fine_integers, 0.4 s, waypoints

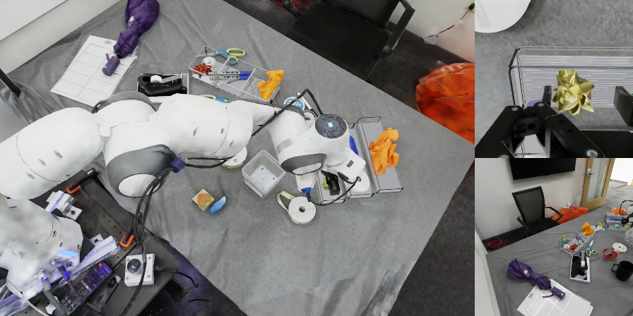R 666 -480 30, 17 -17 -97, 73 69 1, 67. Camera 166 -514 985, 35 29 -89, 64 -77 0
66593,-47990,3035,11507,26727,-1350,6743

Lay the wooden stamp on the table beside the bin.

66406,-47941,3101,11439,26823,-1336,7617
